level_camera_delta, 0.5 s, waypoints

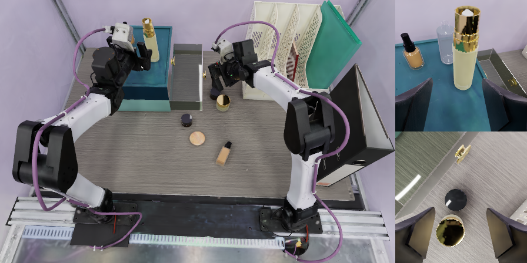R 102 720 626, -46 66 59, 78 -3 63, 73. L -186 571 628, 27 0 96, 96 -2 -27, 66. Camera 834, 1 88 48, 100 -1 0

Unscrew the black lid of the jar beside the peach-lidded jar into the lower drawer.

R498541498496491499501 L500500500500500500501
